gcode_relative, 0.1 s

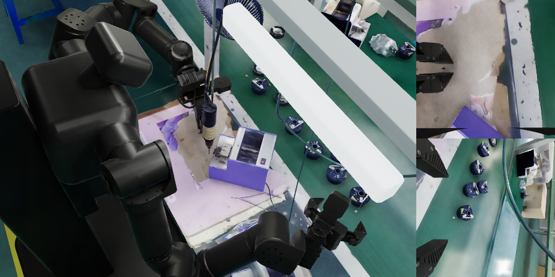R 489 -440 159, 75 32 -57, 40 -92 0, 108. L 331 89 27, 4 0 -100, -13 -99 0, 17. Camera -82 -717 1238, 28 51 -82, 88 -48 0

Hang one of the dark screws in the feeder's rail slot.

T2 G91 G1 X0.9 Y-0.4 Z-1.6 A0.0 B0.0 C0.0 S16.9
